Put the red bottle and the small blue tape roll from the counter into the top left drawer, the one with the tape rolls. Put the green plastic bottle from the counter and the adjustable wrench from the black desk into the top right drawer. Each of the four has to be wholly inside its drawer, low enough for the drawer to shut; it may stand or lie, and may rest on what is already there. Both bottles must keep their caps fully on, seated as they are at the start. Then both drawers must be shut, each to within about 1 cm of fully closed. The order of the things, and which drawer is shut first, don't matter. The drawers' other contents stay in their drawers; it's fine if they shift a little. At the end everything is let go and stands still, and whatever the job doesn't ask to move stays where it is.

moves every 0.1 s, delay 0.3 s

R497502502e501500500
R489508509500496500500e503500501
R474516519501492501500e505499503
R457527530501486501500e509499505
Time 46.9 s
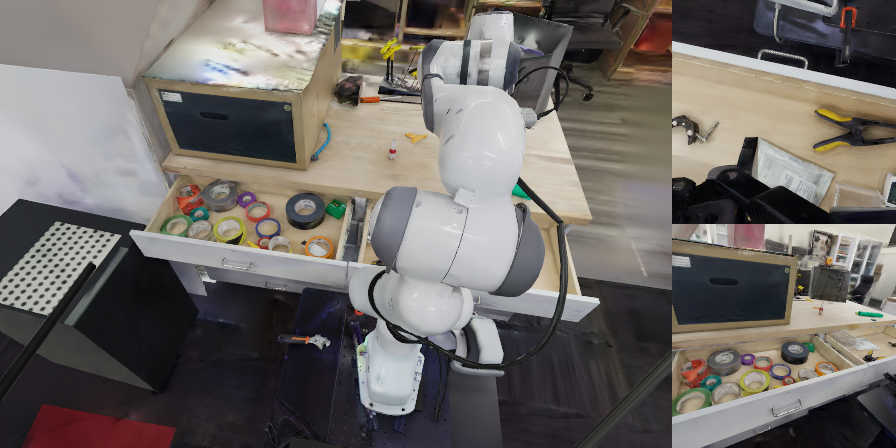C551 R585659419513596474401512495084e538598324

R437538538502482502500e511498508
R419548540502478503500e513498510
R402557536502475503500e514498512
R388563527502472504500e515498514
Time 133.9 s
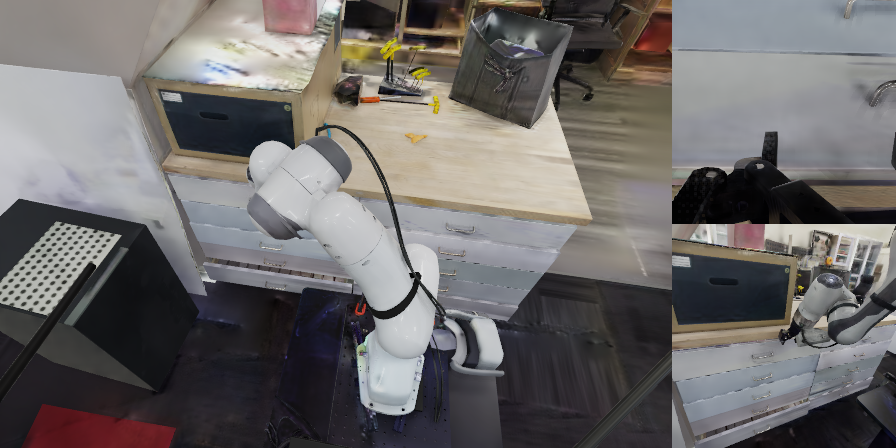C551 R452753485507587549401500514073e483625375

R506498476496503500500
R505498478496503500500
R505498483497502500500
R504498490
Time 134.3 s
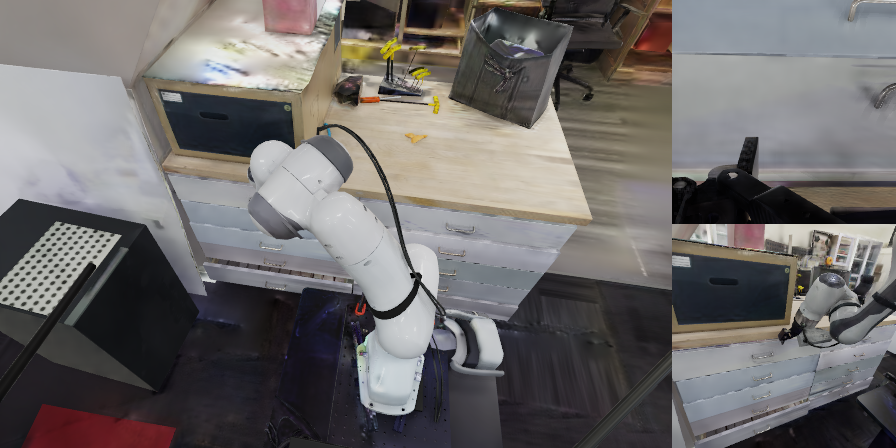C551 R453753483508587549401500515084e483624374

R504499497
R502500501
R501501504
R499502504
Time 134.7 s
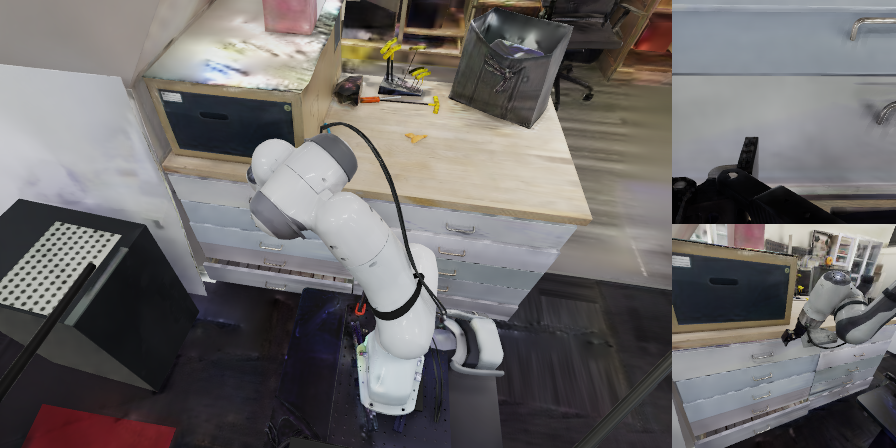C551 R454752478508588546401500517084e485621372

R499502504
R498502504
R498502504
R498502504
R498502504
R498502504
R499502503
R499501503
R499501502
hold
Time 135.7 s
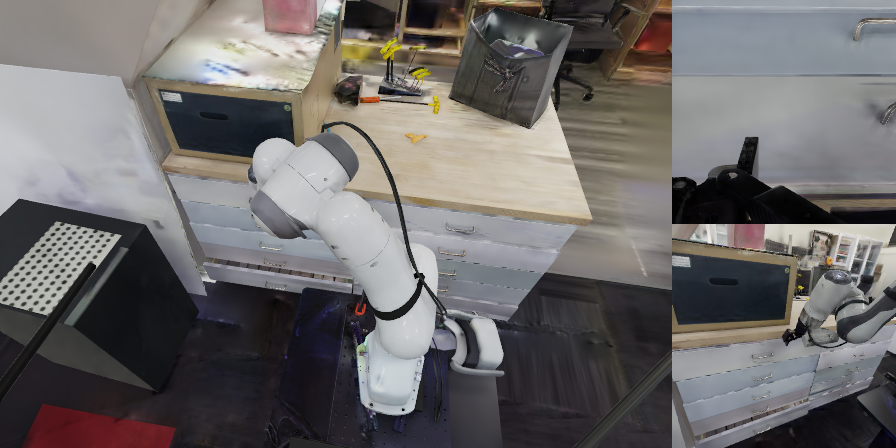C551 R455752478509588546401501517084e485621372

hold
hold
hold
hold
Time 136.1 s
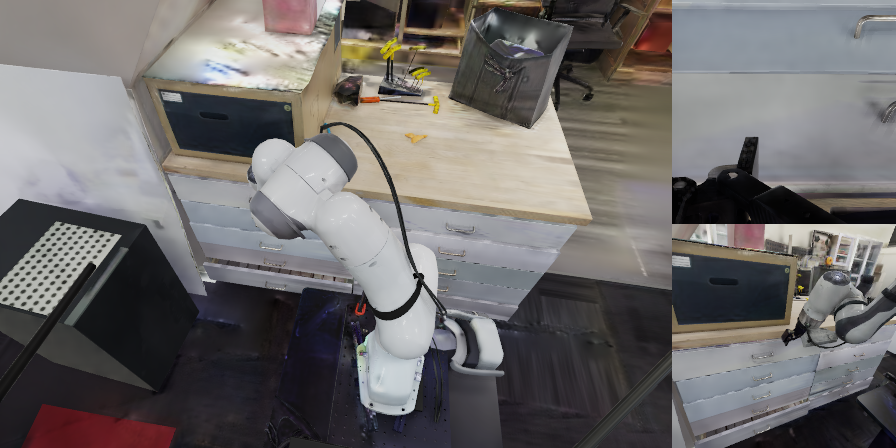C551 R455752479509588546401501517084e485621373

hold
hold
hold
hold
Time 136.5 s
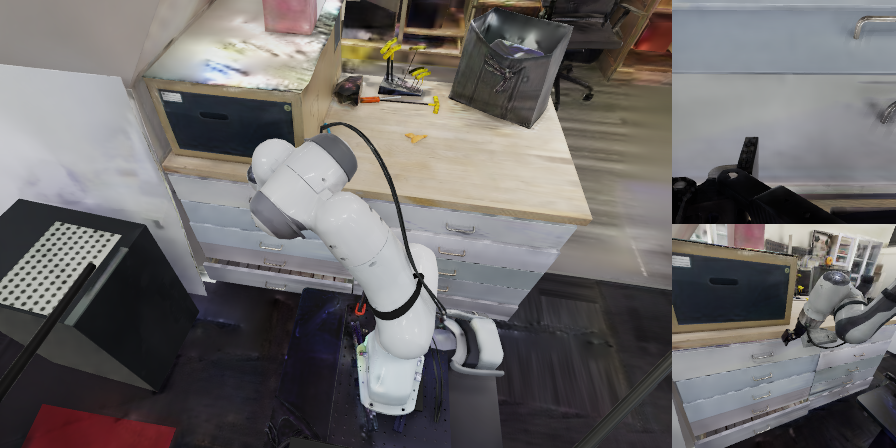C551 R454752479509588546401501517084e485621373

hold
hold
hold
hold
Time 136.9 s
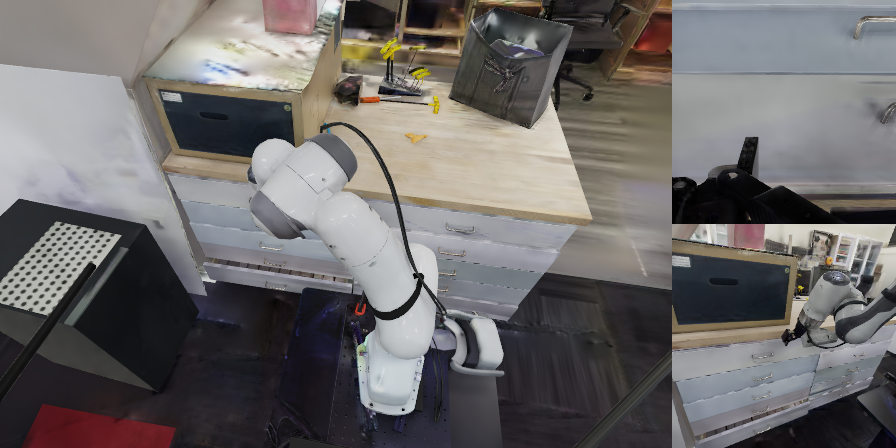C551 R454752479509588546401501517084e485621373

hold
hold
hold
hold
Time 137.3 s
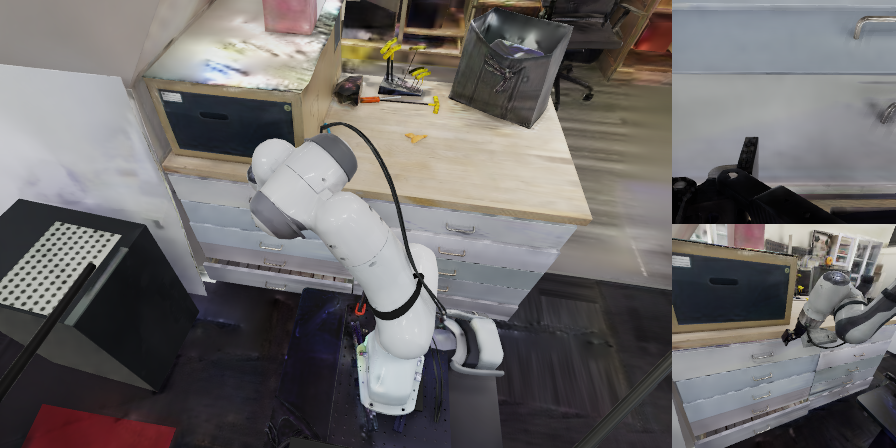C551 R454752479509588546401501517084e485621373

done
